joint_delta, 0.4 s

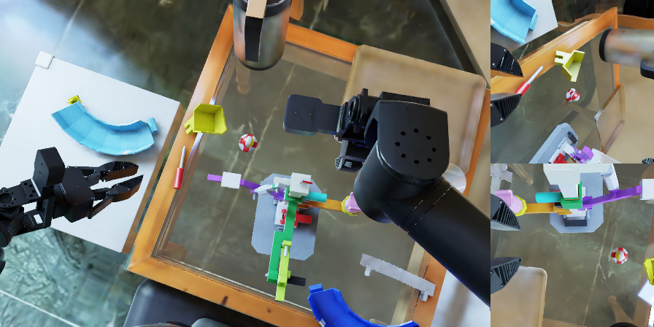R joints -42 -25 74 -90 31 51 72, 407 -84 206, 0 5 -100, 99 15 1, 31. L joints 3 40 -53 -45 49 -38 -32, 265 268 87, 58 -63 -52, -61 -75 24, 19. Camera 172 16 1086, 18 6 -98, 31 -95 0

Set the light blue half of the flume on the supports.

R500500500500500500500501 L468550454477346513639501
